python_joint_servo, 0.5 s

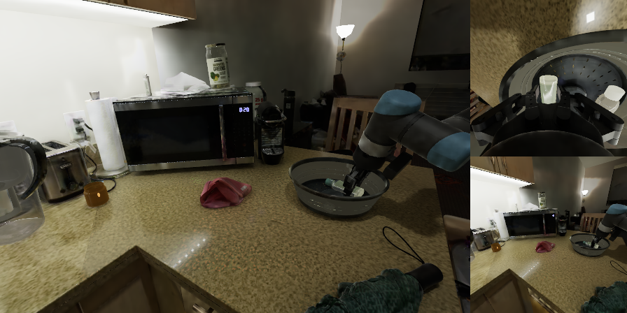R joints -204 -99 143 -155 -100 172, 401 -77 37, 25 -30 -92, 33 92 -21, 43. Camera 328 627 390, 54 -76 -36, -82 -57 -5
arm.servo_j([-3.559, -1.720, 2.488, -2.700, -1.743, 3.001])
arm.gripper.move(0.043)

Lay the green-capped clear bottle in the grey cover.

arm.servo_j([-3.502, -1.872, 2.315, -2.343, -1.751, 3.059])
arm.gripper.move(0.070)
